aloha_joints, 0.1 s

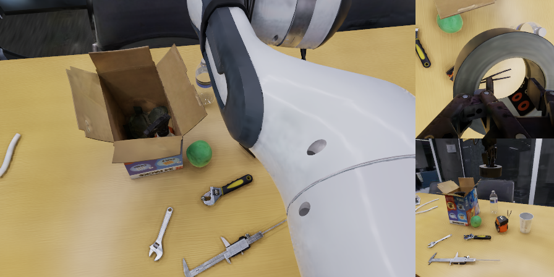R joints 56 25 -58 -88 29 115 82, 699 123 389, 23 12 -96, 97 1 24, 47. Camera 259 229 866, 46 -3 -89, -7 -100 0
[0.977, 0.443, -1.019, -1.536, 0.502, 1.999, 1.432, 0.53]

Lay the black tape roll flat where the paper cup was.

[0.940, 0.373, -1.004, -1.639, 0.494, 2.022, 1.182, 0.71]
